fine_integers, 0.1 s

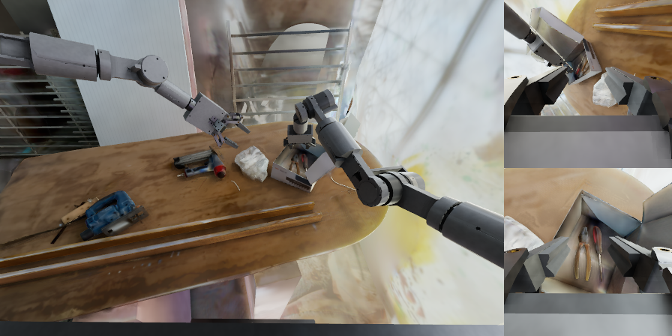R 856 -206 152, 53 -18 -83, -14 -98 13, 57. L 722 44 305, 17 -67 -72, -40 62 -67, 55. Base. Camera 105 -1 789, 69 1 -72, 1 -100 0
85583,-20596,15168,28547,-1523,8365,5650,72217,4436,30475,-7000,28247,-11720,5499,0,0,0

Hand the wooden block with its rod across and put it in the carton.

85574,-20631,15165,28552,-1517,8361,5834,72912,6543,29851,-7654,28244,-11545,5641,0,0,-3
